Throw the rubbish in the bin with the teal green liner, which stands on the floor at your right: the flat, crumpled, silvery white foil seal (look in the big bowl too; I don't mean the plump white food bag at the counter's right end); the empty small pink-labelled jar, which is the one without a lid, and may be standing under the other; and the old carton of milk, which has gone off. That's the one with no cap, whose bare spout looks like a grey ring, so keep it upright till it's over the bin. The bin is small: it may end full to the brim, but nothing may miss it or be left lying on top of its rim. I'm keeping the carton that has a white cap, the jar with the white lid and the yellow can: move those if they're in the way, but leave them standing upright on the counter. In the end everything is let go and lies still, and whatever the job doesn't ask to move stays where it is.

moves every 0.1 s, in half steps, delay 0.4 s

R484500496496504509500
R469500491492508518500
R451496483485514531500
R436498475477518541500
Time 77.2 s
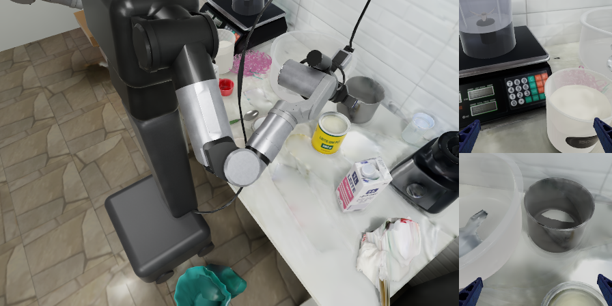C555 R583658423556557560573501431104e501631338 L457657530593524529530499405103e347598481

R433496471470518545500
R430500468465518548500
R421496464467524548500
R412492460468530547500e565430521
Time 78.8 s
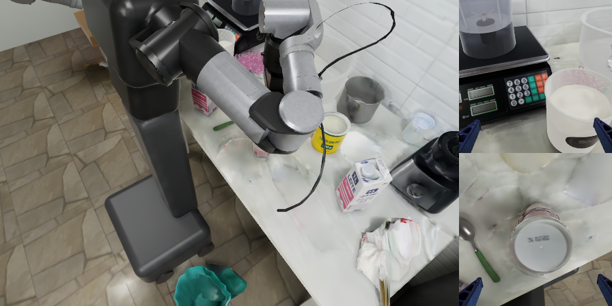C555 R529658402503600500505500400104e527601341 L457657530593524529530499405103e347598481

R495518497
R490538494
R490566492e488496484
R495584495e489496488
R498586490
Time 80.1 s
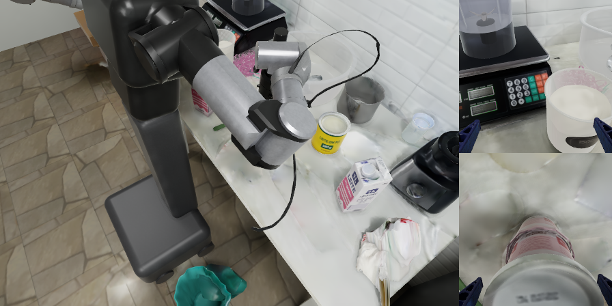C555 R528684401503600500505500400090e523607338 L457657530593524529530499405103e347598481

R502500500500500500460
R500482500
R500466500
R504462501
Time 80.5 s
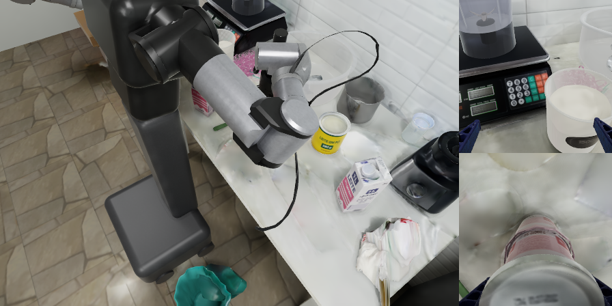C555 R528684401503600500505500400086e524605338 L457657530593524529530499405103e347598481

R502466501
R502480500
R502492500e504484499
Re504488499
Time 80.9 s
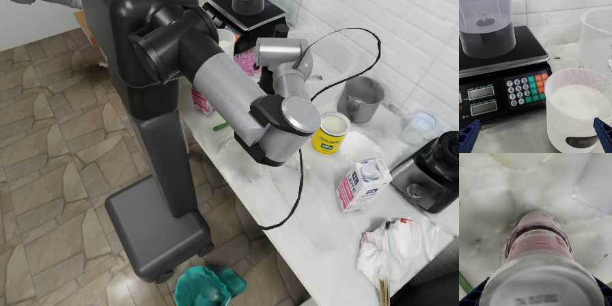C555 R528679401503600500505500400086e524603338 L457657530593524529530499405103e347598481

hold
hold
hold
R514496497
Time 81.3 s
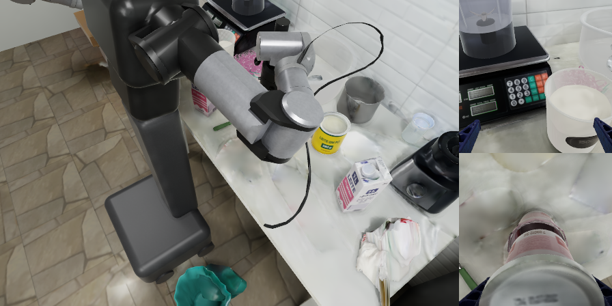C555 R528676401503600500505499400086e525600338 L457657530593524529530499405103e347598481

R527492491
R553494483
R568498475
R582510465
R585522460
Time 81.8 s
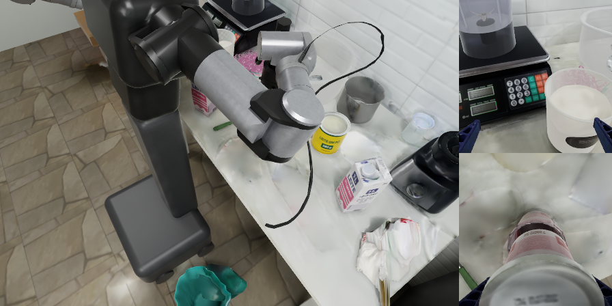C555 R531675400503600500506500400086e525599337 L457657530593524529530499405103e347598481

R567552454
R548574453
R525578444
R520570439
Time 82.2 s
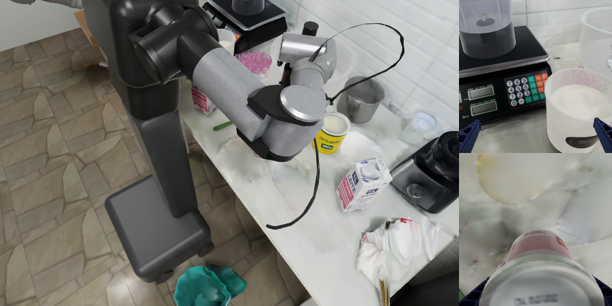C555 R546677394503600500507500400086e524597336 L457657530593524529530499405103e347598481

R513562451
R508556465
R504542483
R501532489
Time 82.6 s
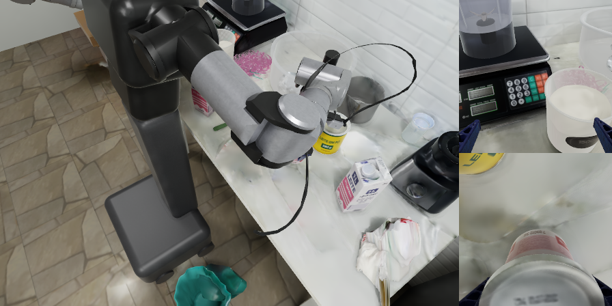C555 R554691384504600500506500400086e521600334 L457657530593524529530499405103e347598481

R500516498500500500519
R500504498500500500519
R500502498500500500516
R500500498
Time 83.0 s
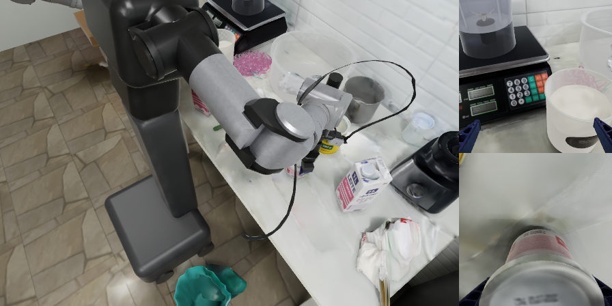C555 R555700380503600500505500400086e520603334 L457657530593524529530499405103e347598481

hold
hold
hold
hold
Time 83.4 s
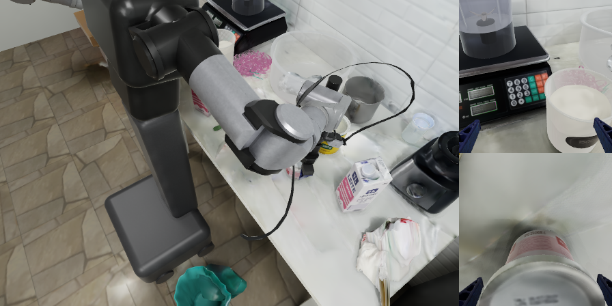C555 R555701380503600500505500400103e520604334 L457657530593524529530499405103e347598481

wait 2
R500478500
R498458500
R497426503
R491404504
R475414523500504498500
R452438539500508498500
R420468561500512500500
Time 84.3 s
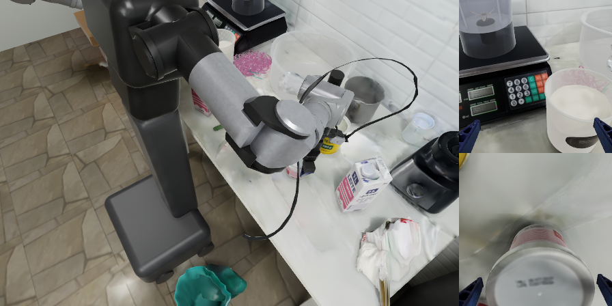C555 R554692380502600500504500400103e520598333 L457657530593524529530499405103e347598481

R407488575500514500500
R409498574502510501500
R425498562502508500500
R447498544500506500500
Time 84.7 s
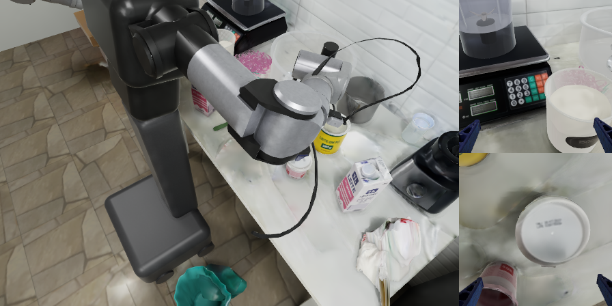C555 R545679387504600499496499400103e521591332 L457657530593524529530499405103e347598481

R463498532500502500500
R485500516
R493500506
hold
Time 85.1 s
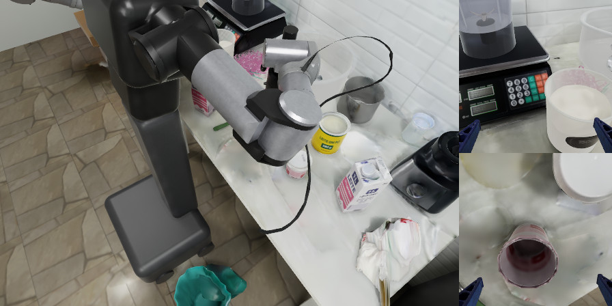C555 R529679399503600499488499401103e523599336 L457657530593524529530499405103e347598481

hold
hold
hold
R502516500
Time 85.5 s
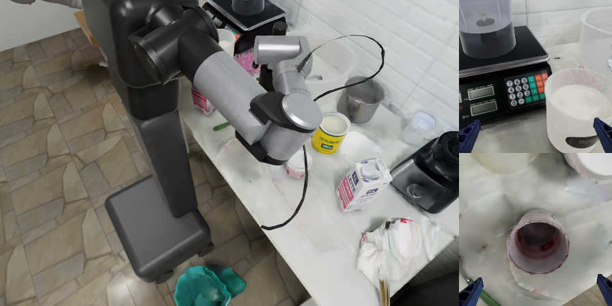C555 R527679401503600499488499401103e524603338 L457657530593524529530499405103e347598481

R502534500
R498558499
R498574499
R495574497
R497568497
R498552499
R498536499
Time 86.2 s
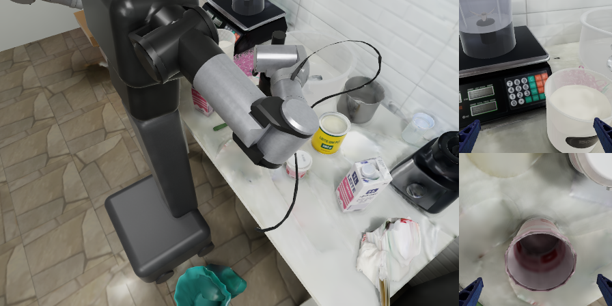C555 R528689401504600499488500401103e523608338 L457657530593524529530499405103e347598481

R500518500500502502460
R500506498500502500460
R500502500500500500460
R498500500500500500460
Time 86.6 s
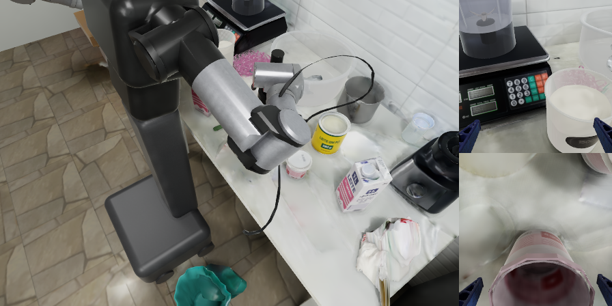C555 R528700401504600499488500401103e520613339 L457657530593524529530499405103e347598481

R498500500500500500460
R498500500500500500460
R500486500
R500472500
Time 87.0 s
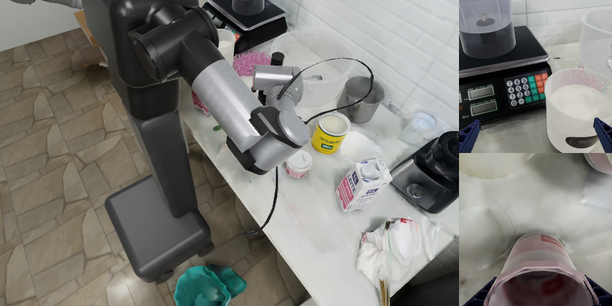C555 R528701401504600499487500401075e520614339 L457657530593524529530499405103e347598481

R504456501
R504448501
R505458503
R505470503
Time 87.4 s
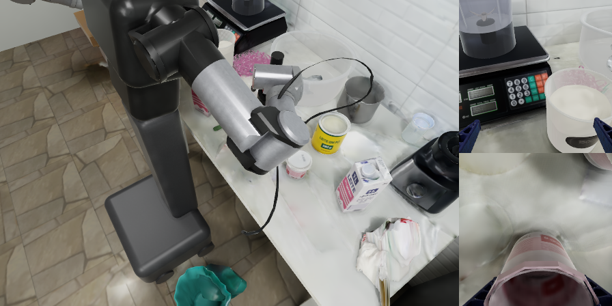C555 R527698401503600499487499401075e521613339 L457657530593524529530499405103e347598481

R502484501
R504494501
hold
hold
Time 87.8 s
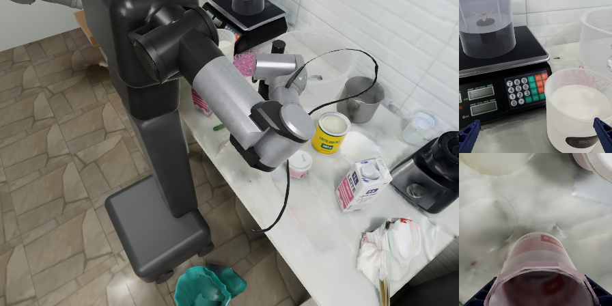C555 R527690401503600499487499401075e522609338 L457657530593524529530499405103e347598481

R493486487500504508490
R483472473501510514490
R465472443502518526490
R441476420503520538490
R430494400501518539490
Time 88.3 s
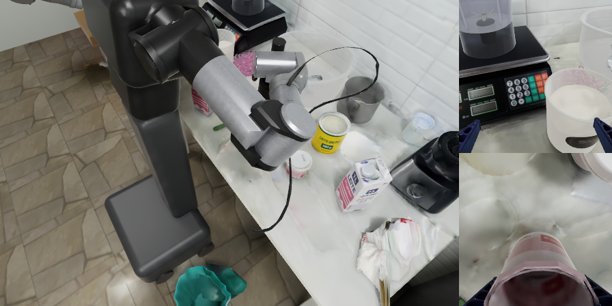C555 R526688400500600499487499401075e521605336 L457657530593524529530499405103e347598481

R422510396502512534490
R415526389499506529490
R417536391498502523490e467464482
R415542391496500517490e457490476
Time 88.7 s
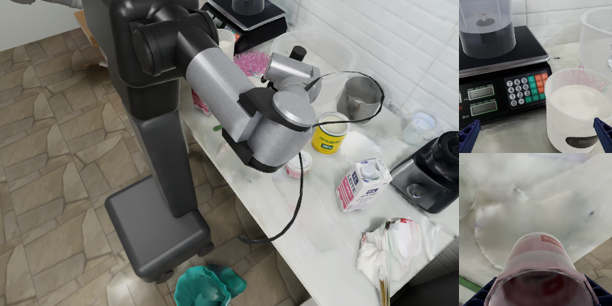C555 R515684386477597504476498403075e516590329 L457657530593524529530499405103e347598481

R418544395496500509490
R423542391498500499490
R427542390498502492490
R435538380495506481490
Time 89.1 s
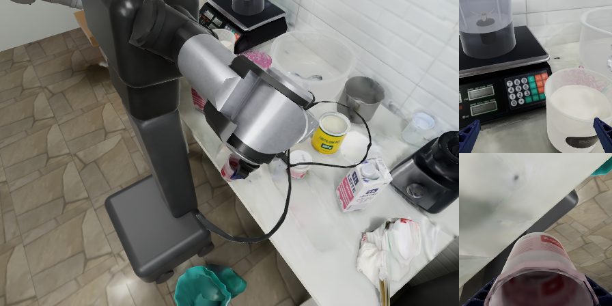C555 R498691365460592504476494403075e508577324 L457657530593524529530499405103e347598481

R443536378495508470490
R451534376493514463490e348482486
R461538376491518457490e345494499
R469544399491518463490
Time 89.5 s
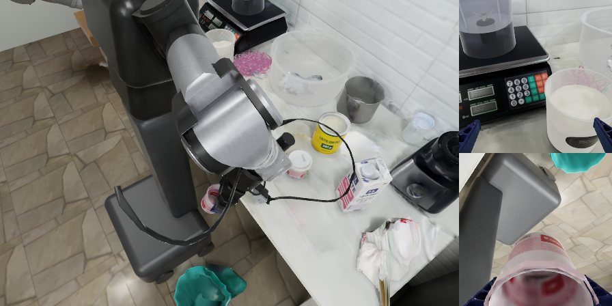C555 R484700342468595503476495403075e491575318 L457657530593524529530499405103e347598481

R476550421490514469490
R492546459495508481490
R493538481498506492490
R503520495
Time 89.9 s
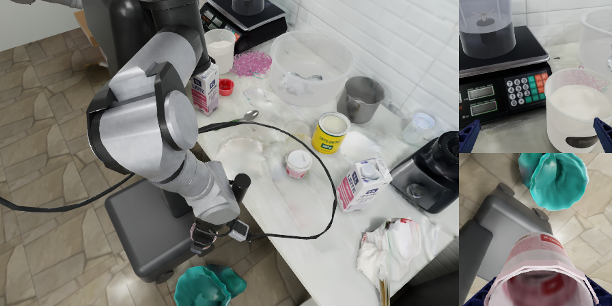C555 R476708318496600500466498406075e466575316 L457657530593524529530499405103e347598481

R500506498
hold
hold
R499520496500504498490
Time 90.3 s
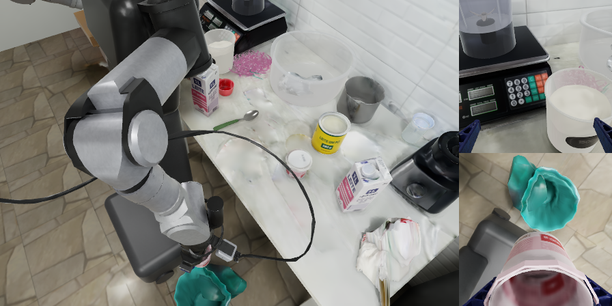C555 R475715313505600498462500408075e457580317 L457657530593524529530499405103e347598481

R496540493497510497490
R491570488497520495490
R488594484494528493490
R485614481494532491490
R485624481494536491490
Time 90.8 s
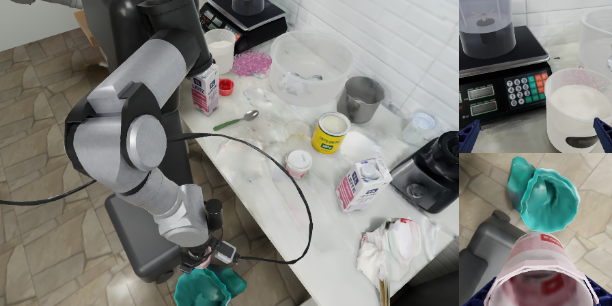C555 R475719312506600497459499409075e454587318 L457657530593524529530499405103e347598481

R484624477492536492490
R484622479492534492490
R485602481494528493490
R489578482493522496490
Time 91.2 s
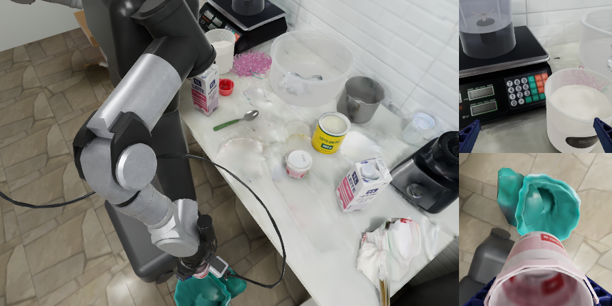C555 R472741309511599491439499421075e450607324 L457657530593524529530499405103e347598481

R492544484496510499490
R494532493500508498490e494550549
R497528486499512496490e500550551
R500518492499510496530
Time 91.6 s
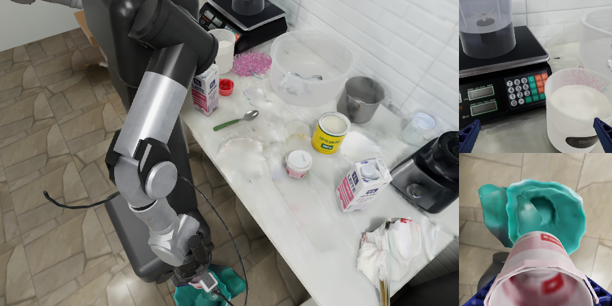C555 R470762305513598483424499435075e454627333 L457657530593524529530499405103e347598481

R502502493498506499530
R501498496498502500525
R500498500500498500506
hold
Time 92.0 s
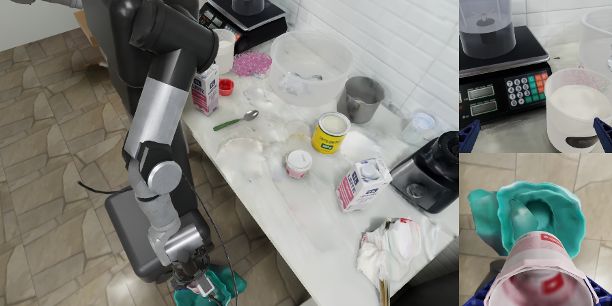C555 R469768305514597483421500438079e455636340 L457657530593524529530499405103e347598481

hold
hold
hold
hold
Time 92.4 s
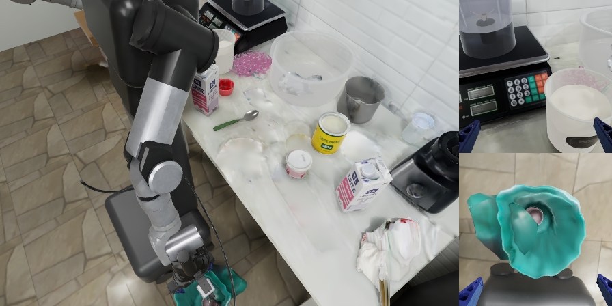C555 R469768304514597482421500439103e456636340 L457657530593524529530499405103e347598481

hold
hold
R500484502500498502500
R501466504
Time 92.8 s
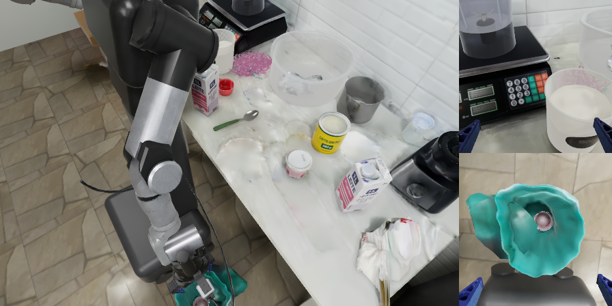C555 R469768304514597482421500439103e455636340 L457657530593524529530499405103e347598481

R502452508503490505500
R500450518508486508500
R513430526512482514500
R519414536515482517500
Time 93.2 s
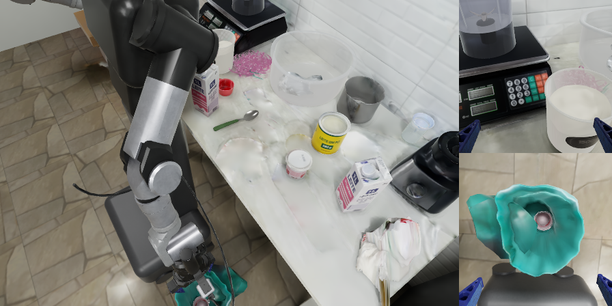C555 R470764303513597481420499440103e455631336 L457657530593524529530499405103e347598481

R537394549516476523500
R537386565520472530500
R549388574520470530500
R547394579518472533500
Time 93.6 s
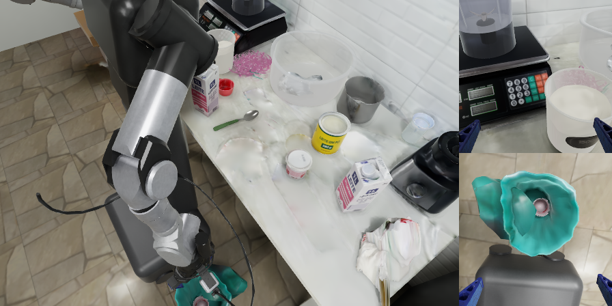C555 R471750308505599490428497431103e457616325 L457657530593524529530499405103e347598481

R550400586516474531500
R553404588513474528500e585460493
R556408593512476524500e581474502
R559412597510478522500
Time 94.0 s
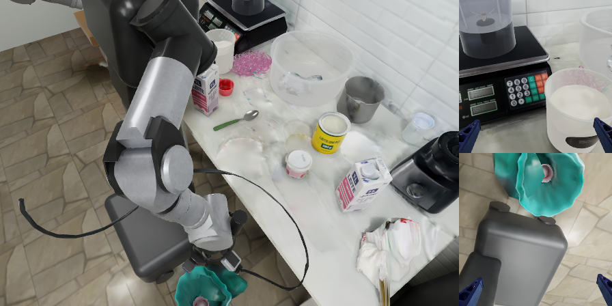C555 R478727322482598502444492418103e469599316 L457657530593524529530499405103e347598481

R562418600509480518500
R563424602508480516500
R563428604507484513500
R564432608506486509500
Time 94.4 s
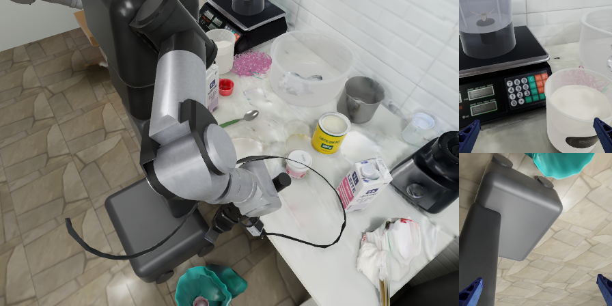C555 R488708341461592505460488409103e487592316 L457657530593524529530499405103e347598481

R564436610507488504500
R565440612506490500500
R565444614505492497500
R566446617507492494500
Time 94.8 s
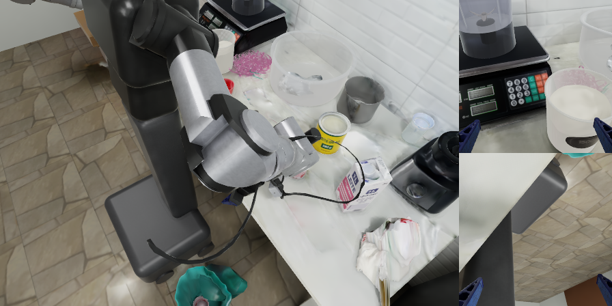C555 R500692362451587504471489405103e503594321 L457657530593524529530499405103e347598481

R567448619508494492500
R567452619508496492500
R567454619507498488500
R567456619507498486500e567498586
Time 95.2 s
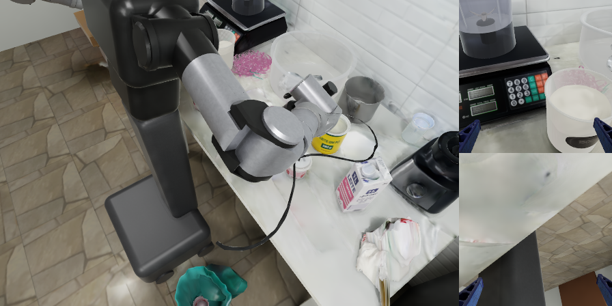C555 R513681384451587504477492403103e516601331 L457657530593524529530499405103e347598481

R567458619506498484500e565484589
R569462619504502483500
R567464619506502482500
R569466621505502480500
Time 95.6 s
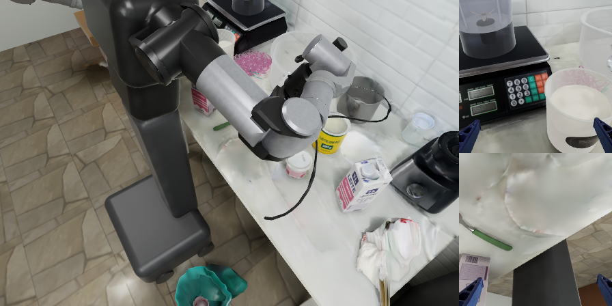C555 R526671408458590508478498402103e529607347 L457657530593524529530499405103e347598481

R569470621505504478500e535464598
R569472621504504476500e528456596
R573476618504504474500
R571478620505506472500
